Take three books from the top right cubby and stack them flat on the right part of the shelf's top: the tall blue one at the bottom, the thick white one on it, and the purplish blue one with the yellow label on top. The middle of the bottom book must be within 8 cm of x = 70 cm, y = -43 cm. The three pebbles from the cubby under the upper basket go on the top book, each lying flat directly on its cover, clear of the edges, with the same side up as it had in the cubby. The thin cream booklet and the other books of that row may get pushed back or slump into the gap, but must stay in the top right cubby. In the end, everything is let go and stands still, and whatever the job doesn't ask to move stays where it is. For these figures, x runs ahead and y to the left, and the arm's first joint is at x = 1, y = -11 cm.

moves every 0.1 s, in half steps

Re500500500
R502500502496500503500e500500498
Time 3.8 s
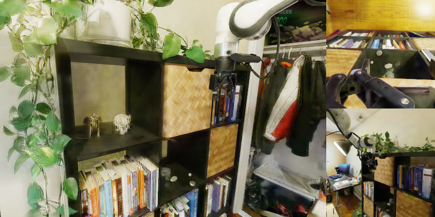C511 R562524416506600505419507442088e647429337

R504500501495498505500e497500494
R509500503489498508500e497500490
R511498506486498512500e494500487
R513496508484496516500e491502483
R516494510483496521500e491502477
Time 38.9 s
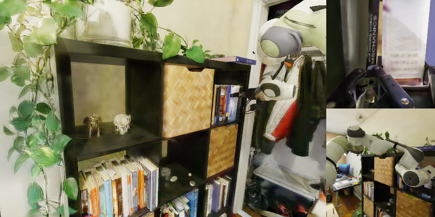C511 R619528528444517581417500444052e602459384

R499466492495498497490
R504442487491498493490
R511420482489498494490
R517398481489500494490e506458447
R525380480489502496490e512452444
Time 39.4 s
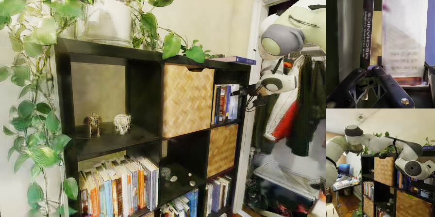C511 R617525525443531576420500440053e601457381

R534380481489504494490
R540386482489506494490
R542392484489506494490
R544398485489508494490
R544402485489508492490
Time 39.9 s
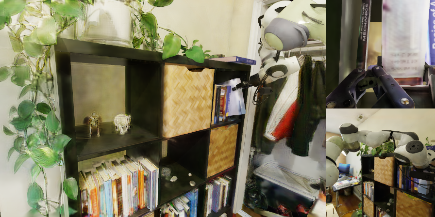C511 R620517520446548569421500438053e599454374

R545404487489508492490
R543408490489508492490
R543410492489508492490
R541412492490508489490
R539414492490508489490
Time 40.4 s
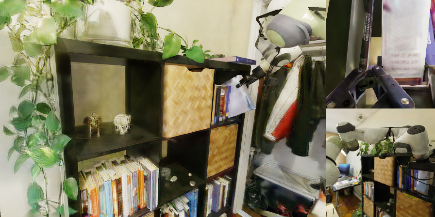C511 R624512515453564561421500439053e599453371

R537416490490506489490
R537416488488506490490
R538416484488506490490
R540414482488506488490
R543412477490504489490
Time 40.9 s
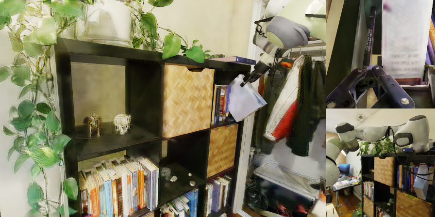C511 R629511509462579549420500440053e598453370

R545408475492504489490
R550404470497504492490
R550402468499506494490
R539406480504506497490
R536412481506504501490
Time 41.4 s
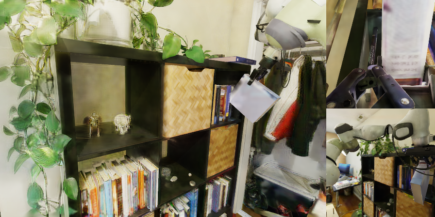C511 R636508501470587540420500440052e597454369

R532418483508504501490
R532422483509504503490
R532424483509504503490
R528428488511504504490
R525430490511504504490
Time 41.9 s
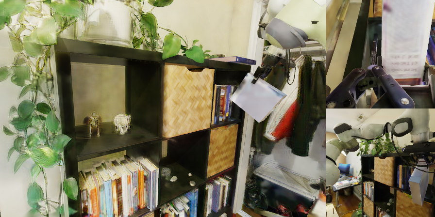C511 R639506496472589537420500440052e596453368

R523432493511504504490
R523432493511502504490
R525430492510502502490
R523430494513502504490
R520432499513502504490
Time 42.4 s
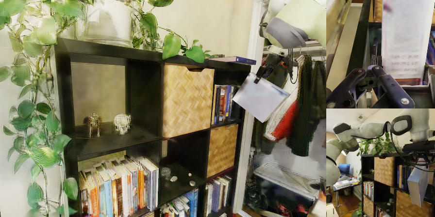C511 R641505494474590536420500440052e596453367

R516434502515502504490
R515436504515502504490
R513436506515502504490
R513436506515502506490
R515434508515502506490
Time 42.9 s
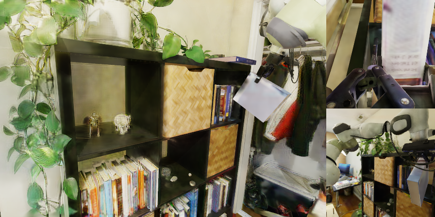C511 R642504493474589537419501441052e596453367

R513440508513502506490
R507454509511500506490
R499474508507498505490
R491490509503498506490
R491500507
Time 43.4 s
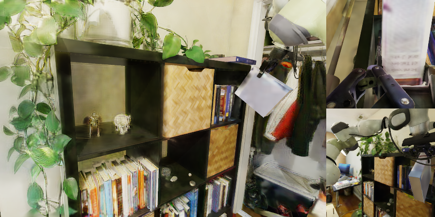C511 R644497493473587542419502442052e597452365

R493502507
R495502507
R499502506
R501500506
R505500503
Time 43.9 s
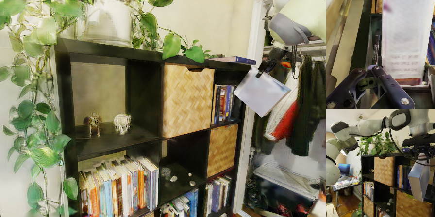C511 R642497494471587541419501441052e597451365

R507500503
R507500503
R507500503
R507496495498502502490
R508490487495502507490
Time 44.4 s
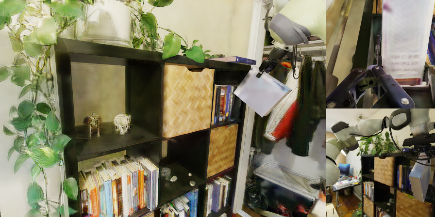C511 R643497494472587541419501442052e598451366

R510482472492502513490
R512472460487504518490
R516464447483506525490
R517460441482506527490
R517458439480506527490
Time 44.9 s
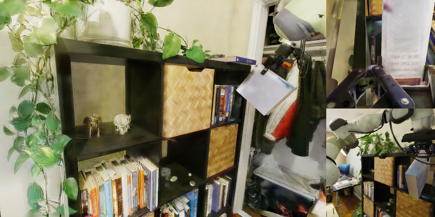C511 R647492488463585537418490443052e602448366

R515460439480506529490
R513460439478508530490
R509460440478508530490
R505460439476506530490
R503460439476506532490
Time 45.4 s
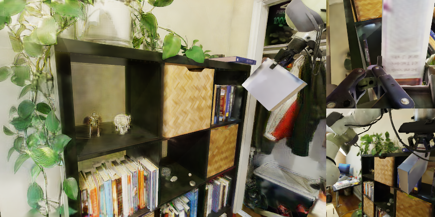C511 R653486479452582532419473448052e610442366

R501460439476506532490
R499460437474506532490
R497460438475504534490
R495458438475504534490
R493456438475504534490
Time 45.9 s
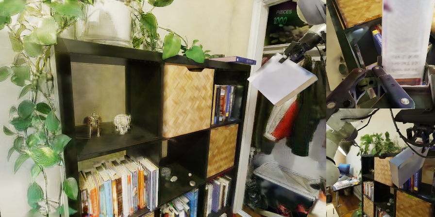C511 R657480471441576527422457454052e618438365

R493456436473504534490
R491456437473504536490
R491456437473504536490
R487454439473502536490
R485452440473502536490
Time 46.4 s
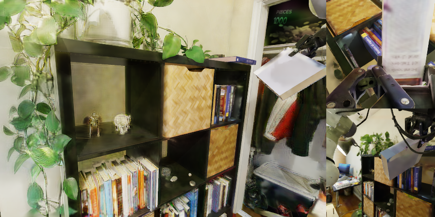C511 R662473462431569524429442461052e626435364

R482450446473502538490
R478448449473502538490
R475446457474502540490
R472444462474502540490
R469440470474504540490
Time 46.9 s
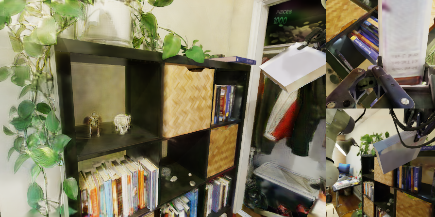C511 R666467456423559522437429470053e633433362

R464434475476504544490
R459428484478504544490
R456426490478504546490
R455426497478504546490
R451424499478504546490
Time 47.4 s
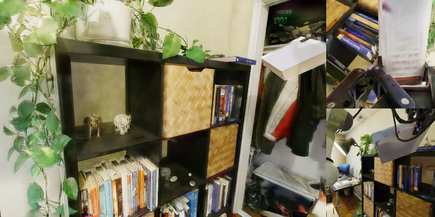C511 R666458456415546525449417479053e639432361

R452424501480502545490
R452422501480502545490
R454422503481502547490
R454422503479502548490
R454422503479502548490
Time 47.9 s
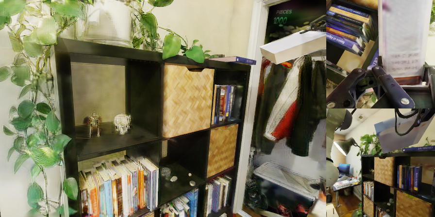C511 R665449459411534529461409485053e641431360

R454424503481502547490
R454424503481502547490
R454426505481502549490
R454430505481502549490
R452434505481500549490
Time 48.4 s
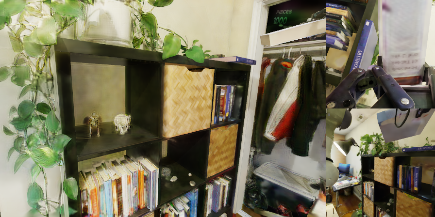C511 R665438461408520535476403491053e641431360

R452444503482500545490
R454452501484498541490
R455466499485496533490e482500490
R457476496486494526490
R457482496487494522490
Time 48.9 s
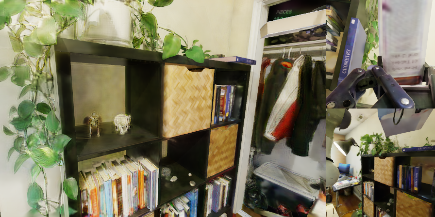C511 R664432462408511537486401494053e641431359

R459484498487494522490
R460486500487494522490
R460486500489494522490
R464486499491494520490
R473488498492496513490
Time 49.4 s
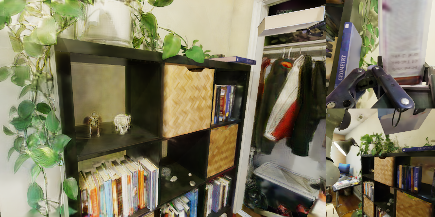C511 R660431462406506534493400497053e640431358

R487492496493498509490
R499494494
R505496495
R506498499
hold
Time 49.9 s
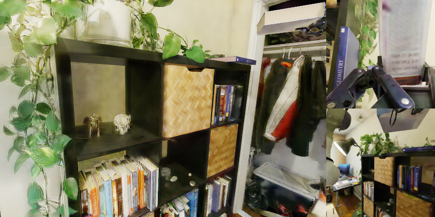C511 R659430461406504534496400499053e638431358

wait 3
R494508513500504500490
R488512526500508500490
R478524546500516500490
R469532563500522500490
R461542579500528500490
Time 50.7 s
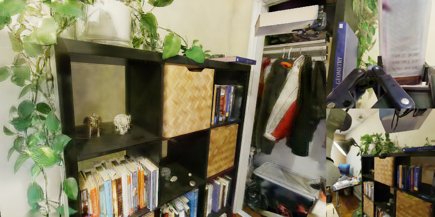C511 R656432467408501539498400499053e634432359

R456548583500532498490
R456550583500534498490
R457550581499534496490
R461548579499534496490
R465546578500534498490
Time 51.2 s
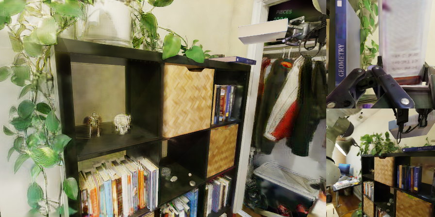C511 R648440481415501553499400500053e622435359

R467544578502534498490
R469542575502534498490
R470540573502534498490
R472536573501534496490
R472536571501534496490
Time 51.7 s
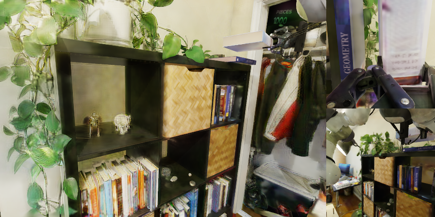C511 R640448495426499568502400501053e611440359

R474534569501532496490
R487522546503524493490
R495526533503518493490
R503526522505514491490
R511518517505512493490
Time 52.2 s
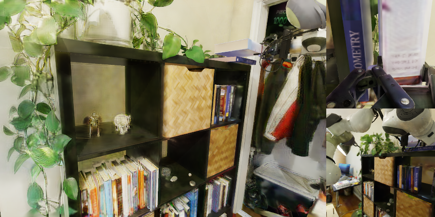C511 R634456503434499575504400503053e605443359

R514518512507510491490e505494493
R514516510506508489490e509492495
R513514508508506489490
R511512506508506489490
R511504506511504490490
